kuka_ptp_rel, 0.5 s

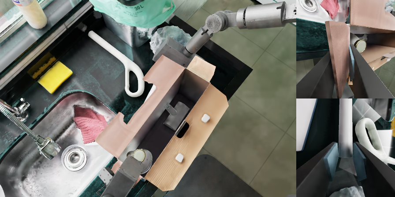R joints -21 67 156 43 -38 38 -121, 570 -238 49, 21 51 -83, 89 26 38, 24. L joints -144 -93 144 -103 -49 100 -85, 429 85 215, 16 -46 -88, 6 -88 47, 12. Camera 357 86 940, 21 -25 -94, -76 -65 0

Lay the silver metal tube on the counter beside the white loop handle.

R: PTP_REL {A1 -0.71, A2 0.48, A3 0.64, A4 -1.58, A5 0.18, A6 0.71, A7 -0.97}
R: GRIP(14.0)
L: PTP_REL {A1 -0.02, A2 -0.03, A3 -0.01, A4 0.05, A5 -0.01, A6 0.02, A7 0.02}
L: GRIP(9.2)
